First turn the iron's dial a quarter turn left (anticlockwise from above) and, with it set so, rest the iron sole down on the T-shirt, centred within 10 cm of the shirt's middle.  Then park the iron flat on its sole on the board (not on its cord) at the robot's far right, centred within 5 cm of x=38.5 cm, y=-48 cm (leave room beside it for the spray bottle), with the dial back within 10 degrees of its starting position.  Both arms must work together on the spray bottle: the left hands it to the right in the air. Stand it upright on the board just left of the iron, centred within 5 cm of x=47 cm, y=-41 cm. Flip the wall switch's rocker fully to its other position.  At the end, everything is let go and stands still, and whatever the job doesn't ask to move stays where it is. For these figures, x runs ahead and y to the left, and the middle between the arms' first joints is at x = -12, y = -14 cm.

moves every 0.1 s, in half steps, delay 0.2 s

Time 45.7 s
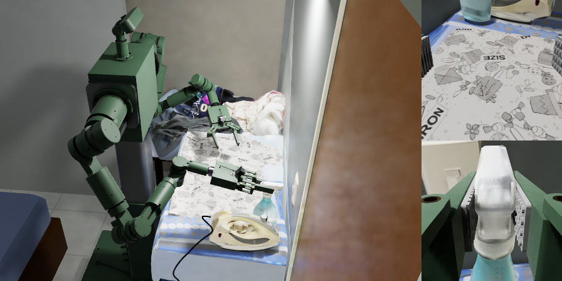C534 R559767567596519481480503402020e442767518 L522781649523535409403500475084e436784739

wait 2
R500502500
R500504500
R500504500
R500504500
R500504500
R500506500
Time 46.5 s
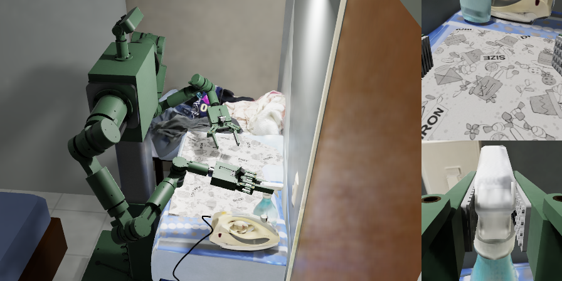C534 R559768567596519481480503402020e442767518 L522781649523535409403500475084e436784739

R500506500
R500504500
R500504500
R500504500
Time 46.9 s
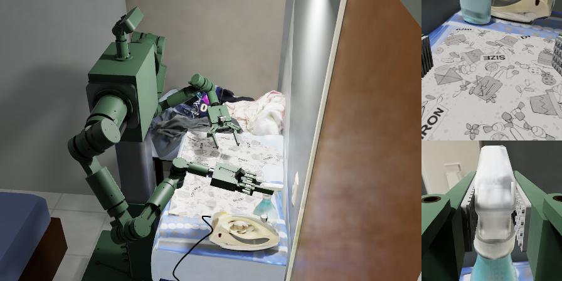C534 R559769567596519481480503402020e441767518 L522781649523535409403500475084e436784739

R500504500
R500504500
R500504500
R500504500
